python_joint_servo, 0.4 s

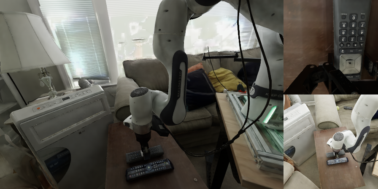R joints 15 53 6 -118 -31 171 15, 471 235 16, 1 0 -100, -59 80 0, 52. Camera 289 581 529, 40 -81 -42, -91 -40 -8
arm.servo_j([0.264, 0.919, 0.108, -2.059, -0.548, 2.977, 0.256])
arm.gripper.move(0.052)

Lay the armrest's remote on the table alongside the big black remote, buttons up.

arm.servo_j([0.252, 0.914, 0.118, -2.062, -0.543, 2.962, 0.254])
arm.gripper.move(0.065)
